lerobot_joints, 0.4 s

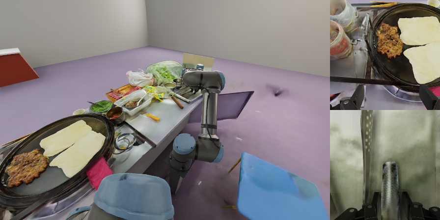R joints -148 -141 -54 -77 93 45, 315 -1052 63, 1 4 -100, -97 23 0, 40. L joints -47 -54 -109 -85 72 41, 377 360 430, 49 -1 -87, -2 -100 -1, 88. Camera -120 0 728, 49 -58 -66, -77 -64 0
{"right_j1.pos": -148.5, "right_j2.pos": -141.4, "right_j3.pos": -53.9, "right_j4.pos": -76.5, "right_j5.pos": 93.1, "right_j6.pos": 44.8, "right_grip.pos": 46, "left_j1.pos": -46.5, "left_j2.pos": -53.8, "left_j3.pos": -109.3, "left_j4.pos": -85.2, "left_j5.pos": 71.6, "left_j6.pos": 40.8, "left_grip.pos": 100}

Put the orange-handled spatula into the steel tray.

{"right_j1.pos": -148.2, "right_j2.pos": -139.0, "right_j3.pos": -53.3, "right_j4.pos": -79.5, "right_j5.pos": 93.1, "right_j6.pos": 45.1, "right_grip.pos": 49, "left_j1.pos": -46.5, "left_j2.pos": -53.8, "left_j3.pos": -109.3, "left_j4.pos": -85.2, "left_j5.pos": 71.6, "left_j6.pos": 40.8, "left_grip.pos": 100}
